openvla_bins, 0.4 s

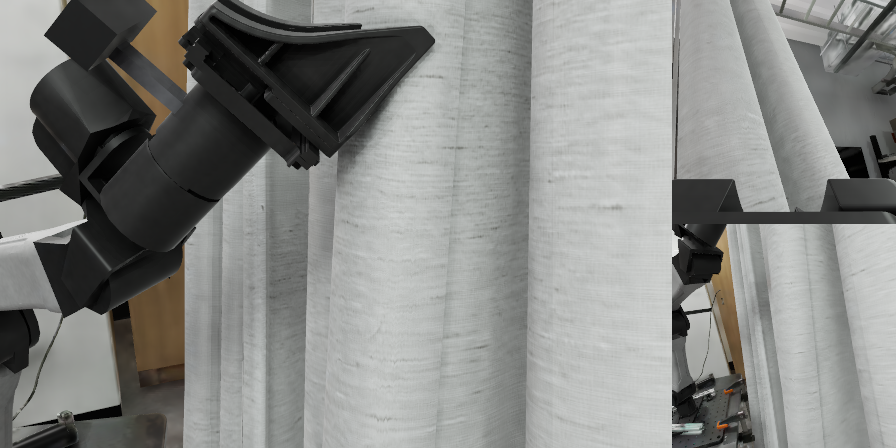R 42 -102 352, 70 -65 -28, 4 44 -90, 16. Camera 708, 0 -92 -38

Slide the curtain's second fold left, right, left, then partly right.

141 145 115 125 128 125 0
